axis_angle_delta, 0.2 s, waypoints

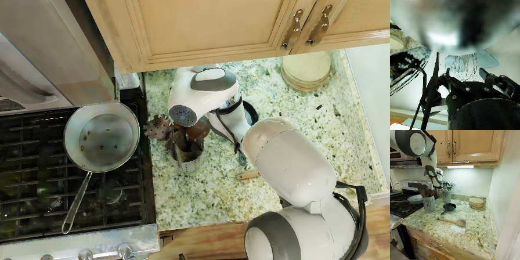R 821 82 254, 87 -14 -47, 19 98 6, 88. Camera 263 112 1104, 31 -1 -95, -5 -100 -1

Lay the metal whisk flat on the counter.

position: 0.9 0.0 -0.2; rotation: -0.77 0.28 0.57 0.9; gripper: 4.8
